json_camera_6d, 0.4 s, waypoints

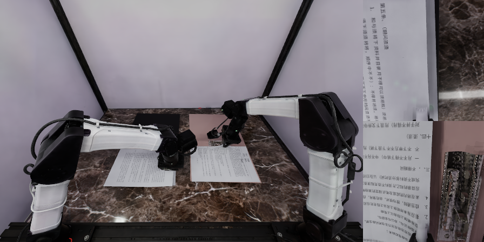R 226 123 695, -16 76 63, 1 -64 77, 8. L -42 207 607, 0 58 81, 100 2 -1, 8. Camera 582, -1 -76 -64
{"right": {"position": [0.226, 0.123, 0.695], "rotation": [-0.987, -0.132, -0.093, 0.013, -0.641, 0.768], "gripper": 0.008}, "left": {"position": [-0.042, 0.207, 0.607], "rotation": [0.022, -0.811, 0.584, 1.000, 0.021, -0.009], "gripper": 0.008}}

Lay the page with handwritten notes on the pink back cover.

{"right": {"position": [0.226, 0.117, 0.690], "rotation": [-0.988, -0.133, -0.083, 0.020, -0.635, 0.772], "gripper": 0.024}, "left": {"position": [-0.040, 0.199, 0.601], "rotation": [0.022, -0.811, 0.584, 1.000, 0.020, -0.010], "gripper": 0.038}}
